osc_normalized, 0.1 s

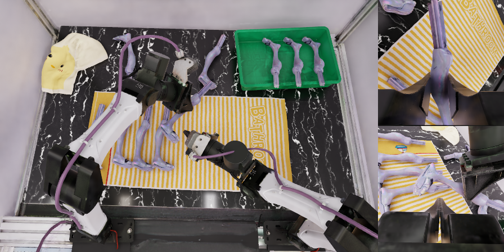R 283 44 160, 55 82 -18, 81 -46 37, 0. L 385 42 133, 24 -69 -68, -66 -63 40, 27. Camera 63 40 911, 31 0 -95, 1 -100 1

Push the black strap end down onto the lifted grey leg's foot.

[0.000, -0.003, 0.002, 0.002, -0.004, -0.002, 1.00, 0.000, 0.000, 0.000, 0.000, 0.000, 0.000, 1.00]
